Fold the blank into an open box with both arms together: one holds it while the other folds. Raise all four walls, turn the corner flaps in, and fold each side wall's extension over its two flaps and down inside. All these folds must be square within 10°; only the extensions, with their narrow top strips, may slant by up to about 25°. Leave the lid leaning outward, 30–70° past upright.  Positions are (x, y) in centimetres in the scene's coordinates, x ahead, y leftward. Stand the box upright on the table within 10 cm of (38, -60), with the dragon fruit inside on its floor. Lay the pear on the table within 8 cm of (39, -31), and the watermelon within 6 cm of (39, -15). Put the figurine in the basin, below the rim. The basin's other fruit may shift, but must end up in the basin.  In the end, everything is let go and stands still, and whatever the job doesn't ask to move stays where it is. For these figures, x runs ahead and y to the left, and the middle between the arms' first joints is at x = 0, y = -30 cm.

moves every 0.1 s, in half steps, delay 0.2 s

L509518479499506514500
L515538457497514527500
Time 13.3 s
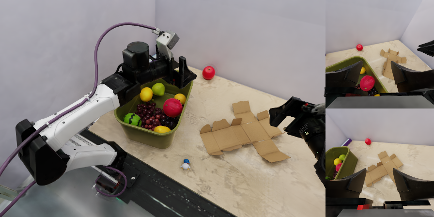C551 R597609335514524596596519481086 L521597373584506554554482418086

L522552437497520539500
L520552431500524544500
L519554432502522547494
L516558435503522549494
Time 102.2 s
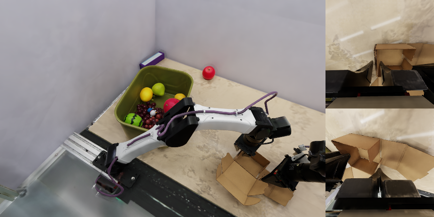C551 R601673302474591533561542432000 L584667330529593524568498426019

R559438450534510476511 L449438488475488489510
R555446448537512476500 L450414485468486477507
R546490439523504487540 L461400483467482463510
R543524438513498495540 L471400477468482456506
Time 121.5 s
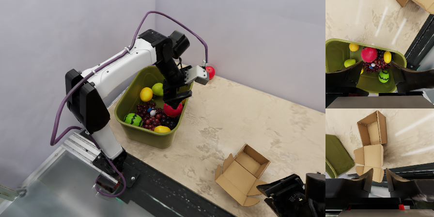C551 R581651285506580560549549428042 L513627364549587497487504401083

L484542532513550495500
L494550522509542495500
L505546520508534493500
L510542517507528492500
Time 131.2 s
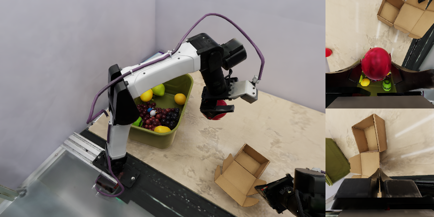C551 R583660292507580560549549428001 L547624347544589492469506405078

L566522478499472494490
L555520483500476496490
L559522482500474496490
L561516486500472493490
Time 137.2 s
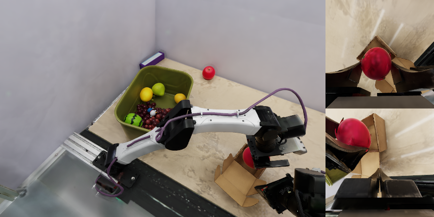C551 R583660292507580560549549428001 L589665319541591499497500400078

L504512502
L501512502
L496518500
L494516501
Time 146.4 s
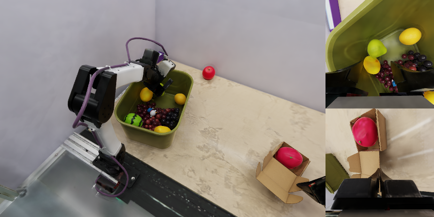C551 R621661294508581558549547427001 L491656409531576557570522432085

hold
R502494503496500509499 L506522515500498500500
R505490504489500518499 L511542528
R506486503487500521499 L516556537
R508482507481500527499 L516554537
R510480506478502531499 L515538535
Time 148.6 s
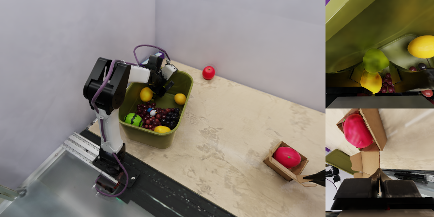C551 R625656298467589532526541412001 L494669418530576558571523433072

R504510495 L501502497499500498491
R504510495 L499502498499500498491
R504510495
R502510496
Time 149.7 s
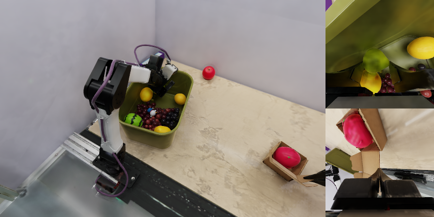C551 R625656298465588531526541413001 L495669418530576558571523433072

R502508496
R502508496
R502508496
R502508496496500498521 L501484495
R502508496496500498521 L502466492
R503506498498500497517 L508438482
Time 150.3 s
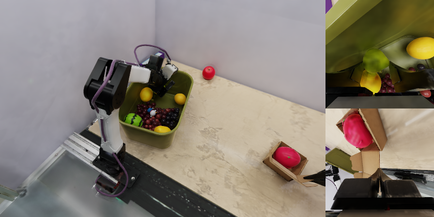C551 R625657298465589530527540412003 L495669418531576558571523433072

R501496502 L516410475499500503490
R501490506505502497500 L524386473
R510462497505502497500 L541366463503506501490
R519434489505502497500 L544366447499506505490
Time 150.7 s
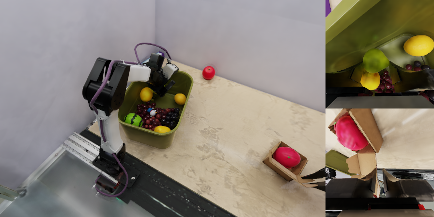C551 R625659297465590526527537411021 L496665416530577556570521432072

R523420484505500497500 L541384439493506508490
R525414483507500496500 L536400438492506509490
R512422481 L526414437490504510490
R499438487504496491500 L518420439491502512490
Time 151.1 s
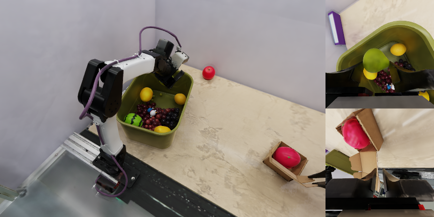C551 R629654296467590528527538412021 L506646411535575555566522428072

R497448495506492483500 L519416441493502511490
R496458500508490474500 L523414443494502510490
R499460505511488466500 L526422441493502511490
R500466512511488464500 L530432439491502512490
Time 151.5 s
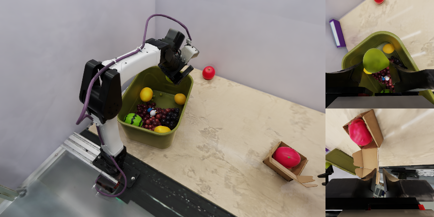C551 R631647294472591530531538413021 L514632404536578551562521424072

R500476516512488465500 L529452442489502513490
R504480516512488465500 L534480439488504516490
R508482518513488463500 L538494437487504517490
R509480520513488463500 L543500438488504516490
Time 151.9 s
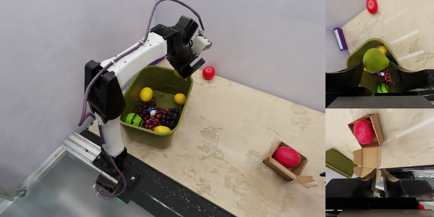C551 R630644295482593532540536416021 L522621397539578550558521422072

R510478522515488462500 L550500442492504514490
R513476523515488462500 L551502443494502513490
R513478523515488462500 L552502442495502512490
R514476524516488459500 L555502443495502512490
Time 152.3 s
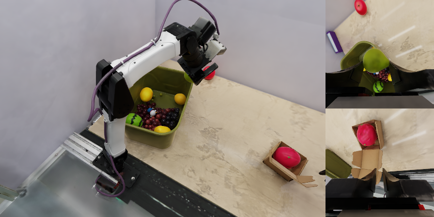C551 R630642296494594535550533420021 L532621388538582543553519417072

R515476526516488459500 L555504443495502512490
R517474525516488459500 L551506448495502512490
R517476522513492467500 L546522451496502514490
R518480520512494477500 L542536453496502514490
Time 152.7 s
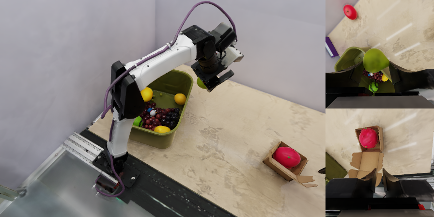C551 R630641298506592538559528424021 L545622380539583539548518414072

R516484516510498485500 L533540461498502513490
R513486515507498489500 L528552468500502512490
R510488513507498492500 L526558476501502509490
R507488512507498492500 L528568480501502506490
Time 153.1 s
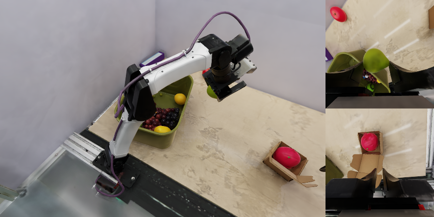C551 R631640299512590541563525427021 L554628372537586534543517411072

R507488512506498494500 L533578481501502506490
R503490510506498494500 L538582483503502505490
R501492506 L542584481502504503490
R499494503 L538586483502504503490
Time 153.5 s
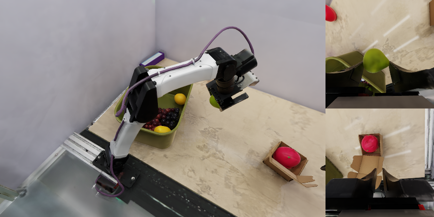C551 R632639300514589543564525427021 L558638367535588531540516410072

L538584485
L536582486503502501490
L532586488
L527584491
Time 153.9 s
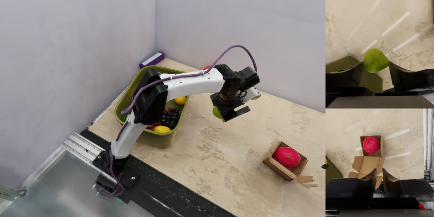C551 R632638301516588545565525428021 L563651364534589529537515408072

L522574494
L520560498
L513536499506498499490
L510530501507498500490
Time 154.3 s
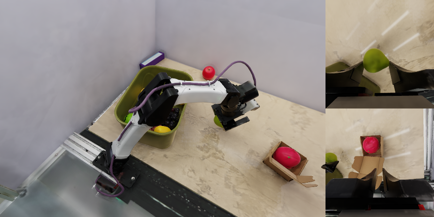C551 R632638300516588544565525428021 L567664362534590528536515408072

L504528502505498501490
L499532503505498504490
L494530501505498504490
L492528502504498507490
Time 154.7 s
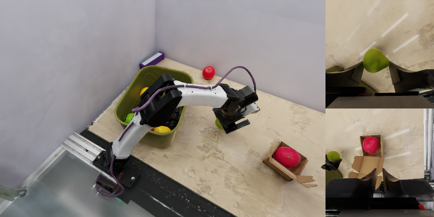C551 R632638300516588544565525428021 L569668362537589528536515408072

L492524502505498504490
L495522503505498504490
L492526502505498504490
L492526502505498504490
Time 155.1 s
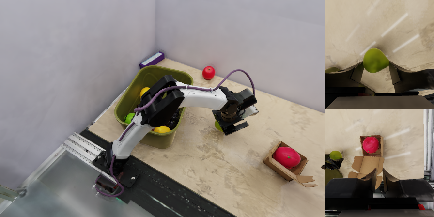C551 R632638300516588544565525428021 L569672362536589528536515408072

L492522502504498507490
L492516502504498507490
L493510504504498507490
L495504503505498504515
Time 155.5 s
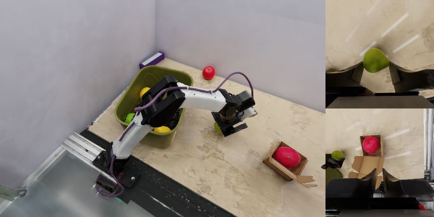C551 R632638300516588544565525428021 L569674362536589528536515408072

L495500503505498504515
L495500503505498504512
L495500503505498504500
L496502500
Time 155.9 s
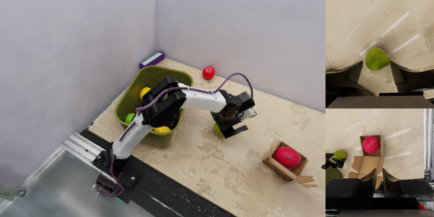C551 R632638300516588544565525428021 L569675362536589529536515408084

L496502500
L496502500
L496502500
hold
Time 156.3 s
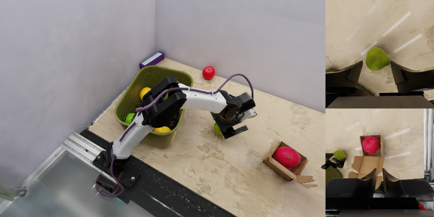C551 R632638300516588544565525428021 L569675362535589531536517408085

hold
hold
hold
hold
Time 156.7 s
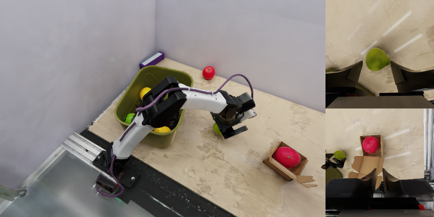C551 R632638300516588544565525428021 L568675362534589531536518408085

hold
hold
L491456492
L478412482
L462374482498504501500
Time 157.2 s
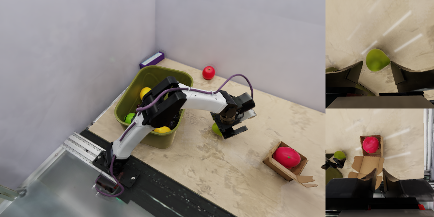C551 R632638300516588544565525428021 L568675362534589531536518408085

L454338485499506498500
L466356489499506494500
L453360499496512498500
L436376504491518505500
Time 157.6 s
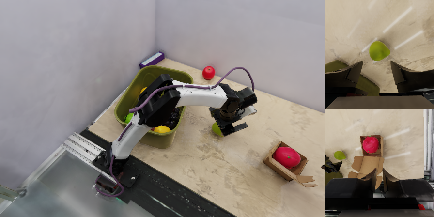C551 R632638300516588544565525428021 L564660360532590530536518408085

L415376509489522513500
L404362518489524513500
L391362519489526513500
L381374513487530514500
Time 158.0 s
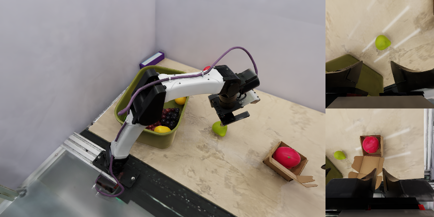C551 R632638300516588544565525428021 L558647362531592526531516406085

L373414508488530519500
L373448508487528521500
L381468506489526520500
L388478509489526518500
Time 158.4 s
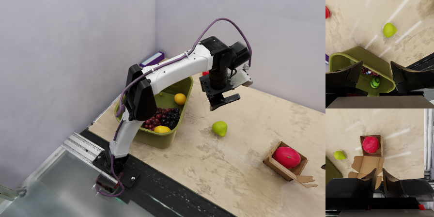C551 R632638300516588544565525428021 L545631367527594520523514404085

L389484508489526518500
L390486510490526515500
L419486503492522509500
L418490498492522509500
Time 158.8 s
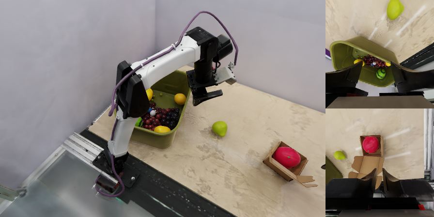C551 R632638300516588544565525428021 L529630371519597514515512402085

L417494497492522509500
L405500495489522513500
L396506491486522515500
L397512481484522516500
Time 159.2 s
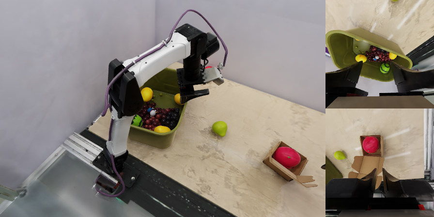C551 R632638300516588544565525428021 L518630373512599510508509401085

L401520472480524518500
L404524465479524516500
L406528464478522517500
L405530462478520517500
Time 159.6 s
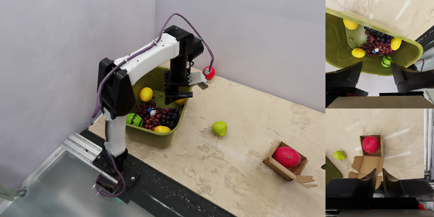C551 R632638300516588544565525428021 L502634373502600502500502400085

L430518471485518511500
L428518470486518512500
L423520470485518513500
L412524467482518517500
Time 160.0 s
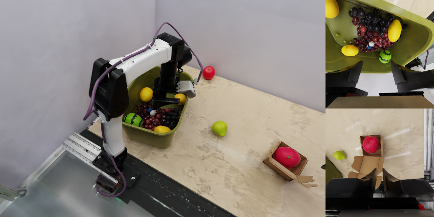C551 R632638300516588544565525428021 L493639370494600494495494400085

L428518474486514512500
L438516476488514511500
L445512476489514509500
L446512478489514509500
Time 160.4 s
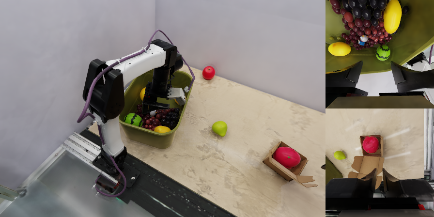C551 R632638300516588544565525428021 L482644367485598488491486401085

L451510479491512508500
L458508483491510505500
L464506481491510505500
L467502482493508504500
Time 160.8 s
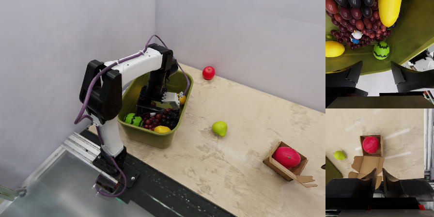C551 R632638300516588544565525428021 L477646366480597485488482402085

L468502481493508504500
L468502481492508502500
L468504481492506502500
L472502484492506502500
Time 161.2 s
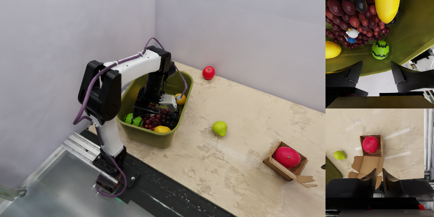C551 R632638300516588544565525428021 L474647365478596483487480403085

L479500484494506501500
L484496484496506500500
L484496484496504500500
L484496484494504501500
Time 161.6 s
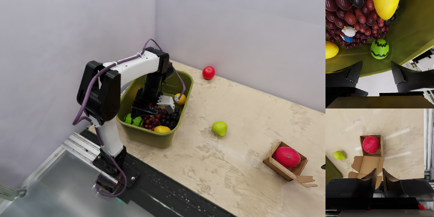C551 R632638300516588544565525428021 L472648365477596483486479403085

L486496483494504501500
L487496485496504500500
L490496487
L492496491
